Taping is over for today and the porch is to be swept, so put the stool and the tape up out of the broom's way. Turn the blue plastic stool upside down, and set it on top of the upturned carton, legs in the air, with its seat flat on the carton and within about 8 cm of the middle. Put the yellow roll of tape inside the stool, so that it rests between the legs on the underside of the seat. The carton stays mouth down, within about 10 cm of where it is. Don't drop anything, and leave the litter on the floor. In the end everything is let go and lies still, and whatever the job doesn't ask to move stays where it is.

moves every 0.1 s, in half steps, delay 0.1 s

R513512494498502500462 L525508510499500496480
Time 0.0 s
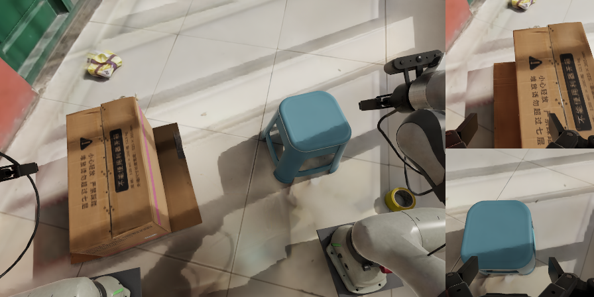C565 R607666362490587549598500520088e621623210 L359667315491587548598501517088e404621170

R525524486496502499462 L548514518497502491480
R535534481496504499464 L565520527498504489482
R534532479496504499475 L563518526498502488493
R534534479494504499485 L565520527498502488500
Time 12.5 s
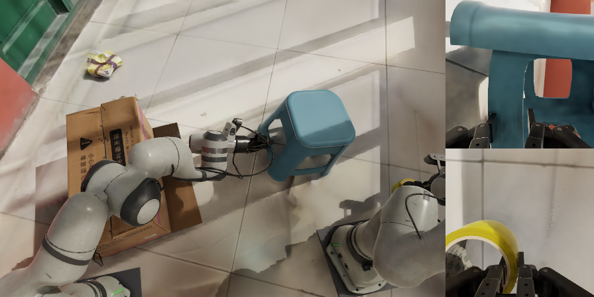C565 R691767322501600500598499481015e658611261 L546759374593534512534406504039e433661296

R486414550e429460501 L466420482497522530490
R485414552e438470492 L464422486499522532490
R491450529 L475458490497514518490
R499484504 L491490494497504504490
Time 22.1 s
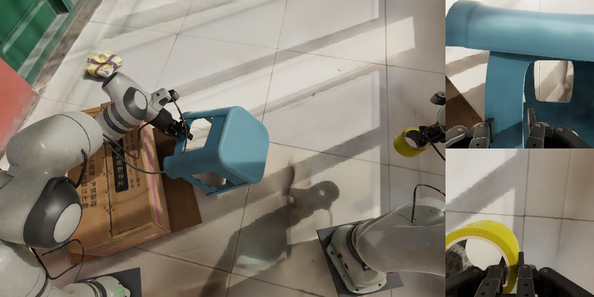C565 R676722355500600500598500482015e639602256 L462730368555582486580443480040e408613276

R471466526 L500500500500500500460
R471466526 L517492497501500508460
R466462533 L532484493504500515490
R469466529 L532484493504500515490
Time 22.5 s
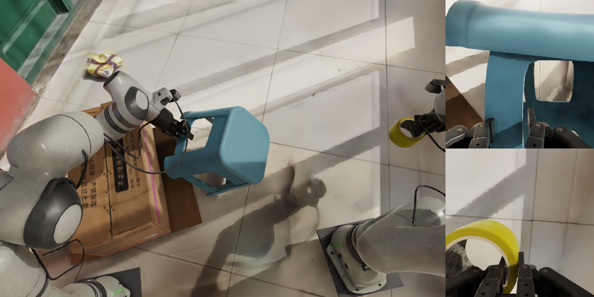C565 R670715362500600500598500482015e639601256 L464729367552584487582446479040e409612275

R471468526 L536486488505498517490
R469466527 L545484485504498523490
R467466529 L549484484506500525490
R467468529 L549488486506500525490
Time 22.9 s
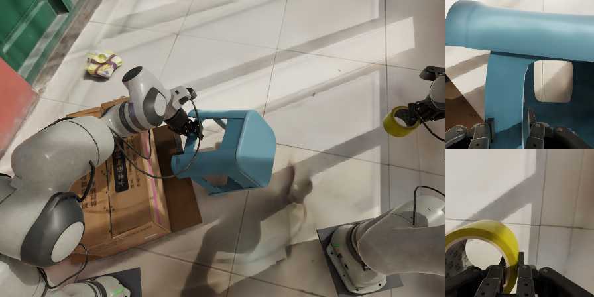C565 R662708369500600500598500482015e638601258 L474725365540591491588459477040e413611271

R467468529 L547492483504500525490
R467468527 L545494485504500523490
R466468525 L547498487504500523490
R463468526 L547500485504498527490
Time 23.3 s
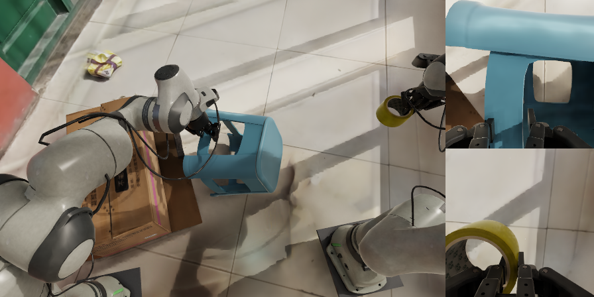C565 R655701375500600500598500482015e637600262 L485722362524597495594475476040e419611268

R464470524 L545502487504500525490
R464472524 L547506487506500525490
R461470526 L543508487504500525490
R462470524 L542508489504500525490
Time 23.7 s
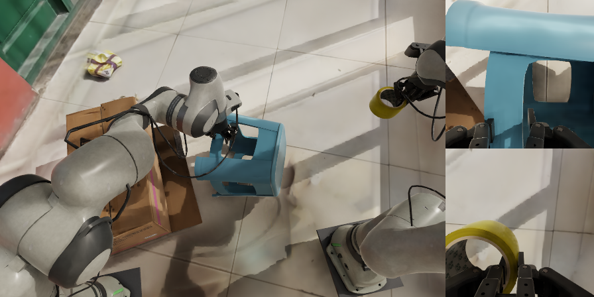C565 R647695380500600500598500482015e635599265 L496721359507600499597493475040e427615267

R462474522 L549510488504498525490
R464476521 L540512490504498523490
R462474520 L542512491504500523490
R480486511 L527504496502500511490
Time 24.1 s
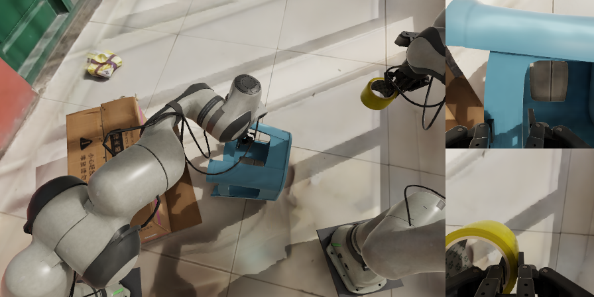C565 R638689386500600500598500482015e633598268 L507723356489599503596511475039e437623268

R487490508 L516494503503498509490
R485490508 L519496497501498508490
R480486511 L528502492502500511490
R485490508 L528506492501500508490
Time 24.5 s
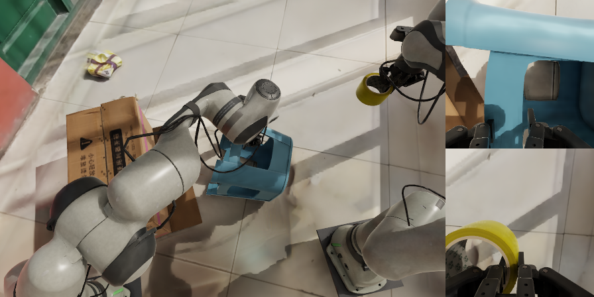C565 R634687388500600500598500482015e632598270 L511723355481598505595519476039e443629269

R491492507 L517512495501500506490
R493492505e487496504 L517516495499500506490
R491492505 L519518493501500504490
R491492505 L522520491499500504490
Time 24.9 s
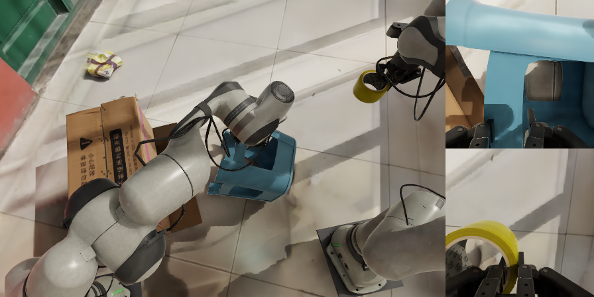C565 R631685389500600500598500482015e630597271 L514722355476597507594525476039e446634269

R491492505 L522524491499500504490
R500500500 L500500500500500500490
R500500500 L500500500
L496504499
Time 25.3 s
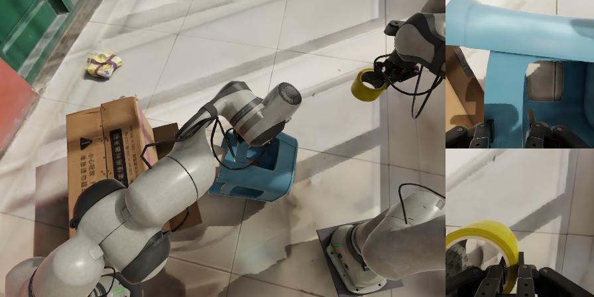C565 R630685390500600499598500482015e629597272 L515722355474596508593527476039e448636269

hold
hold
hold
R483492507 L487480504499502506490
R465484517 L474460508500506512490
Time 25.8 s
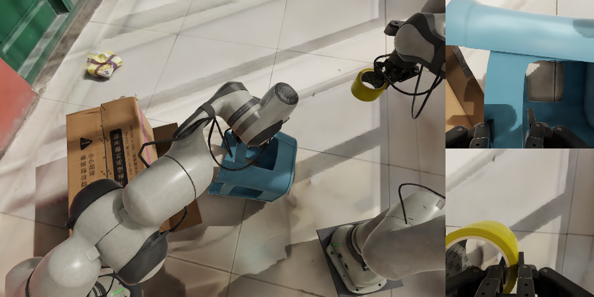C565 R629684390500600500598500482015e629597272 L514722355474596508593527476039e447635269

R446476524 L463452514502514514490
R441476525 L465458517504522513490
R450480520 L468472511504520511490
R448482518 L468476507504520511490
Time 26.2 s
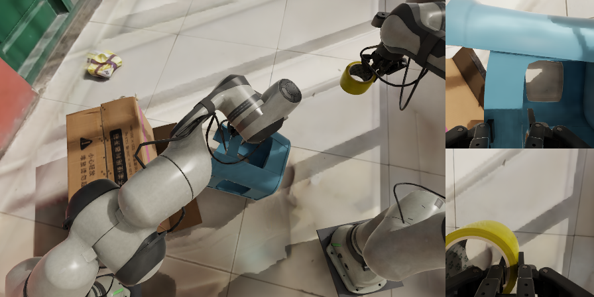C565 R618680395500600500598500482015e625596276 L508715358466593513587536466039e446633268

R444480517 L470476511506522511490
R445480515 L468478511506520511490
R447484516496500501490 L472480510507520509490
R443486515494500501490 L472480510506522511490
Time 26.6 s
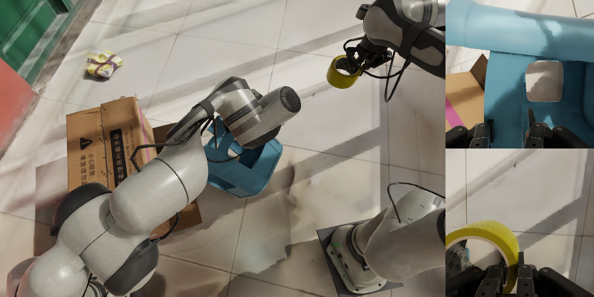C565 R606676398500600499598500482015e620596280 L502711360461590522577545455039e444628264

R445484515494500501490 L472478510506520511490
R443484513494500501490 L475480506509520510490
R443484511493500503490 L476480508509522510490
R445486511 L475482506509520510490
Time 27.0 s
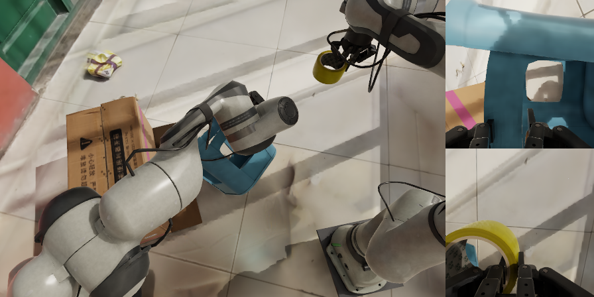C565 R594673401499600495598500482015e613596286 L498708362459585533566553446039e441622261

R442490511494502499490 L477484506509520510490
R440490508494502501490 L478484509511524510490
R444488509 L479484505509520508490
R444490509496500501490 L481484503509520508490
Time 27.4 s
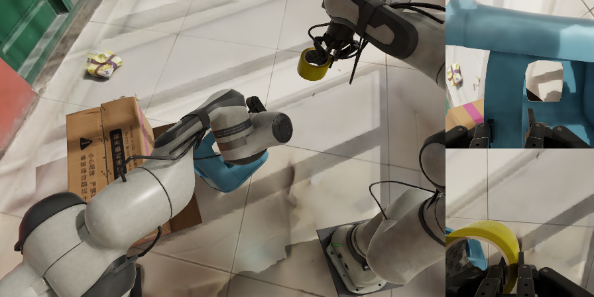C565 R581671403498600491598500482015e606598292 L494706363459579545553561441039e438617257

R441492504494502501490 L485484506511524508490
R442492507494502501490 L486488502511520508490
R441496504494500499490 L486488500511520506490
R441496503494500501490 L487484504513522506490
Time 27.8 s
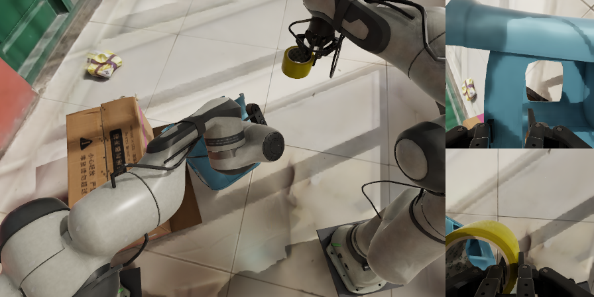C565 R568670404498599487598500482015e598600297 L492704364463574556540567438039e433612253

R445496503494500501490 L488488502513520504490
R443498503494502501490 L488490500513520506490
R439498502494502501490 L492490501513522506490
R441498501 L492492497512520504490
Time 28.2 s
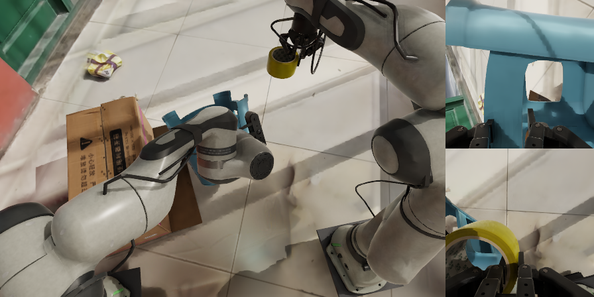C565 R555670404497598483598500482015e591604302 L491703364469567568526575439039e429608250

R443504501494500499490 L492490497512520504490
R442506497494502501490 L496490499515522505490
R443504499494502501490e479520527 L496494497514520502490
R444506497496500501490 L496496497514520502490
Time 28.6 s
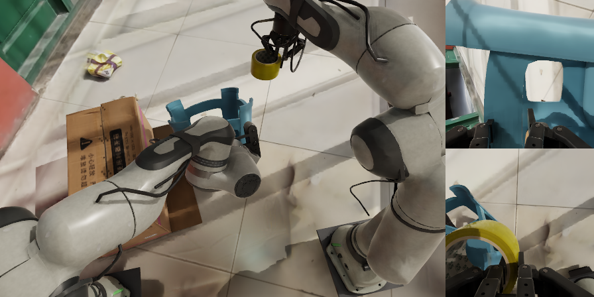C565 R541672404496598479598500481015e585608307 L491703364479559578515580442039e425606248

R444506495494500501490 L498492498514522502490
R444510495 L500492498514520502490
R442514493494502501490 L501496494514520500490
R443514489494502501490 L503494496516522501490
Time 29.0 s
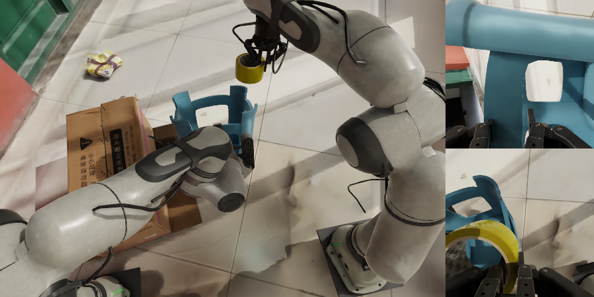C565 R529674402496597475598500482015e580612311 L492703363490552585505585448039e422604247

R449514492494500501490 L501496494514522500490
R447520489496500501490 L501496494514520498490
R449520488494502501490 L505496497514520498490
R454518486 L505498495512520498490
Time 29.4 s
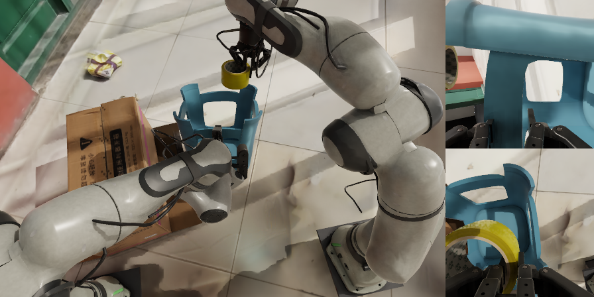C565 R517679399495596471598500481015e575617314 L493704361504543590497590457039e420603247

R473510494 L500494498508512499490
R481508495498500502490 L498492502509508497490
R483510495 L497494504511506498490
R479514493496502501490 L498498502511506498490
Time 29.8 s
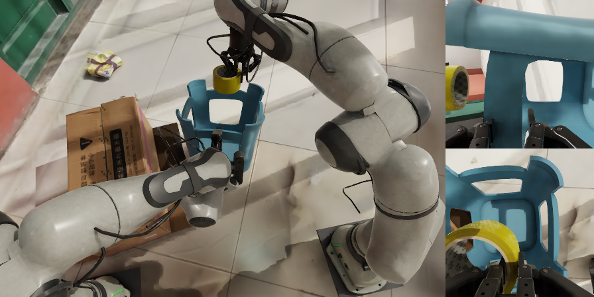C565 R510681397494595469598500481015e572620316 L494705361513538592494592462039e419603247

R481512495 L498498502508504499490
R486504498 L502494502508504499490
R490504496 L500494502506502499490
R490506496 L500496502506502499490
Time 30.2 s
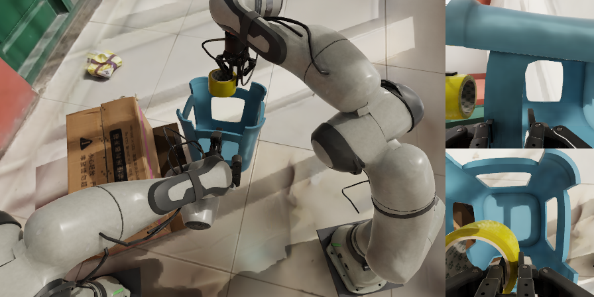C565 R507684396494594467598500481015e571621316 L494706361516534593494594467039e420603247

R490508496498500500490 L500494502506504499490
R490508498 L500494502506504499490
R492504499 L498494502
L497492504
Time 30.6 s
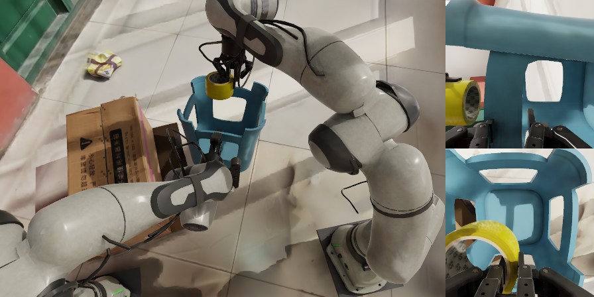C565 R504686395494594466598499481015e570622317 L494707360518532593493595469039e420603247

R502496502 L499490504
R502496502 L499490504
L500494502
hold
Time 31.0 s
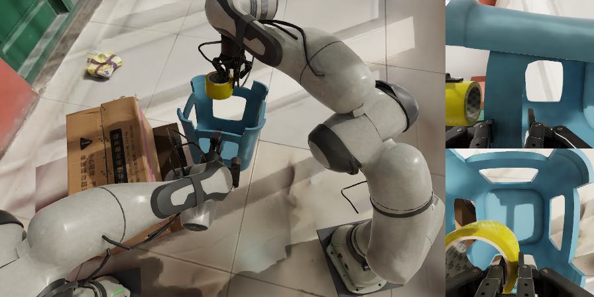C565 R504686395494594467598500481015e570622317 L494706361518531593494595470039e420603247

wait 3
R499526494
R496550487
R493572481
R493570479
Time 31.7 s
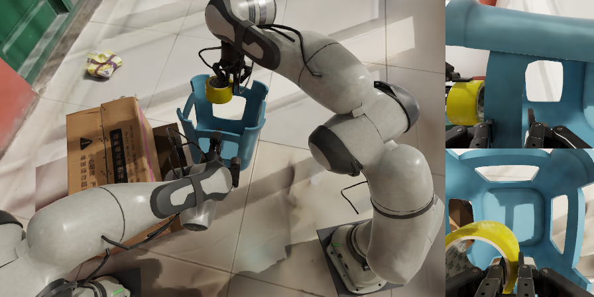C565 R503692393494594466598499480015e569622315 L494706361518531593494595470039e420603247

R495566481500498498490
R498542489
R498544488
R499554482
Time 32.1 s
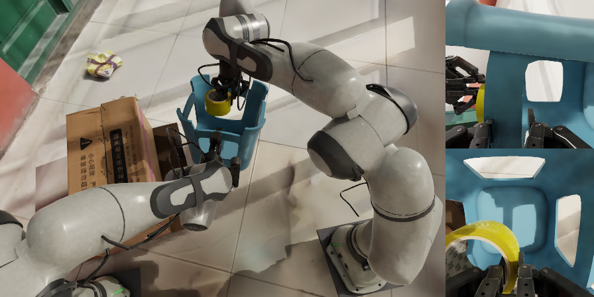C565 R502704390495594466598498481015e568621313 L494706361518531593494595470039e420603247

R496572475
R495548483
R498540486
R499552482
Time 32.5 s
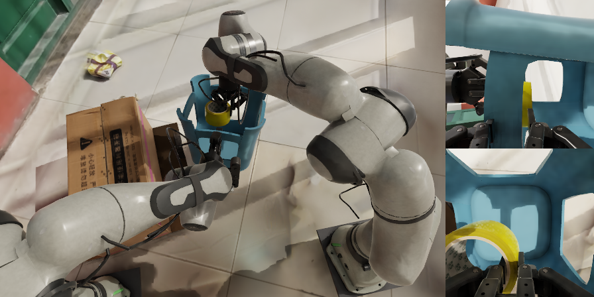C565 R501716386495594466598498481015e567620311 L494706361518531593494595470039e420603247

R498572475
R495550483
R496542485
R499550482
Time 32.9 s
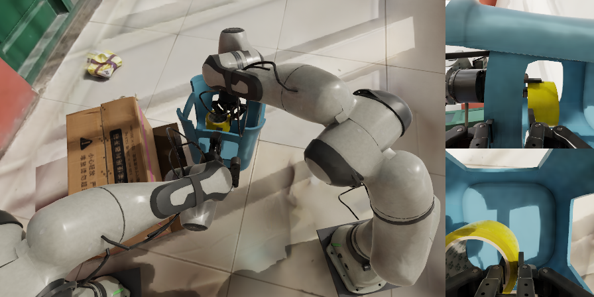C565 R501727381495594466598498481015e565621310 L494706361518531593494595470039e420603247

R498572475
R496550485
R496542485e499504506
R499544484e501504506
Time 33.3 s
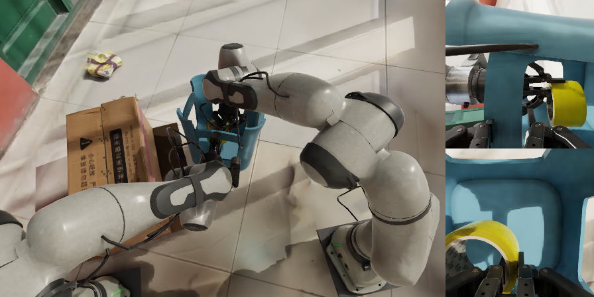C565 R500738377495594466598498481015e563623310 L494706361518531593494595470039e420603247

R501556482
R498544488
R495524491
R499520492
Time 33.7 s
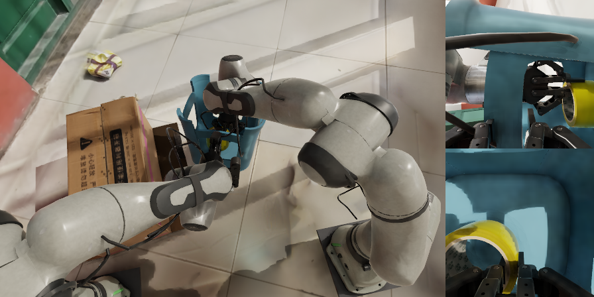C565 R500747374495594466598498481015e562624311 L494706361518531593494595470039e420603247

R501522494
R499522494
R499518496
R499514496
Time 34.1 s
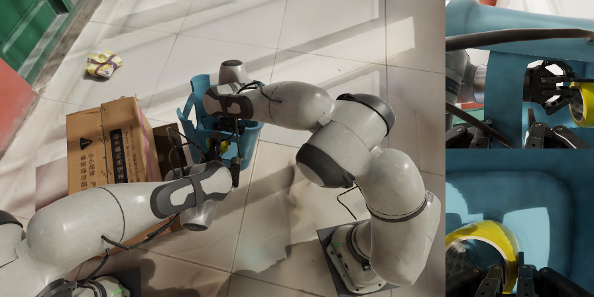C565 R500751373495594466598498481015e561625311 L494706361518531593494595470039e420603247

R501516496
R501516494
R501514496
R498506498
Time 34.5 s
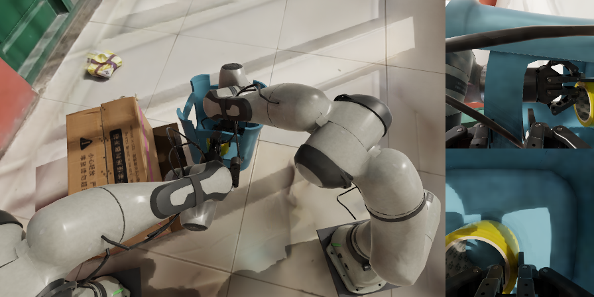C565 R500754372495594466598498481015e561626311 L494706361518531593494595470039e420603247

hold
hold
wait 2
R502502500500500500535
R502502500500500500535
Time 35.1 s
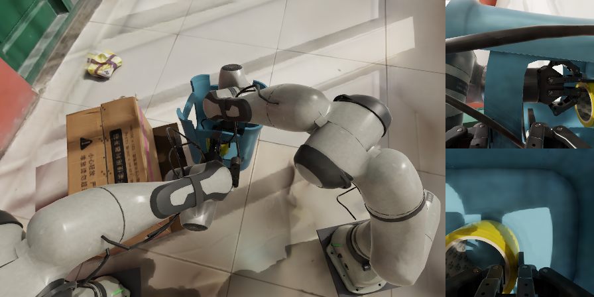C565 R499754371495594466598499481015e560626311 L494706361518531593494595470039e420603247

R502500500500500500535
R500500500500500500526
R503476509500500500516
R503452517500500500506
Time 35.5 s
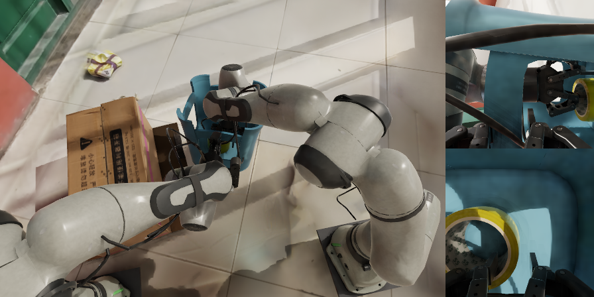C565 R499754372495594466598499481048e561626311 L494706361518531593493595470039e420603247

R507414530
R509398534
R510392538
R508396536
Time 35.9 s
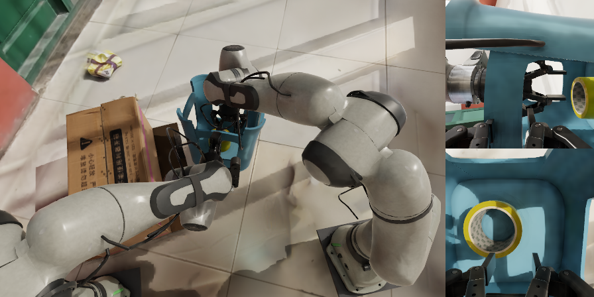C565 R500736378494594466598499481050e565622311 L494706361518531593494595470039e420603247

R508398536
R508398538
R510398538
R510398538
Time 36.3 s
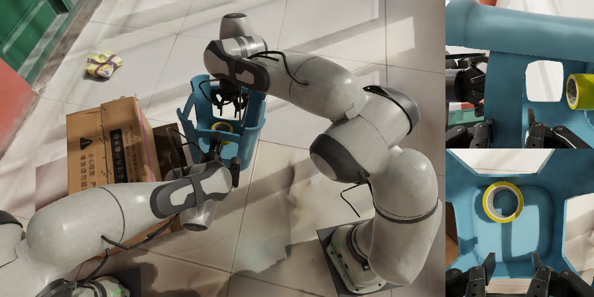C565 R501714386494594466598500481050e568620312 L494706361518531593494595470039e420603247

R508398538
R508398540
R506442523
R503486509
